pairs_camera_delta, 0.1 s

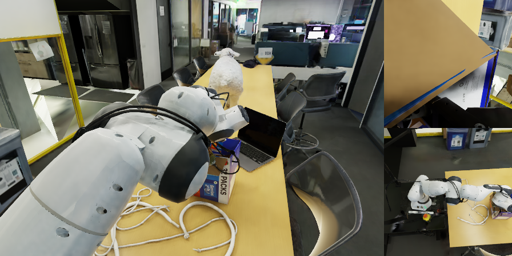R -58 87 979, -70 40 59, -63 -74 -23, 88. Camera 706, -1 -90 -44

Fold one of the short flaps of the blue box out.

position x=+2 y=+1 z=-1 rotation rx=-0.2 ry=+0.3 rz=-0.4 grip=-1
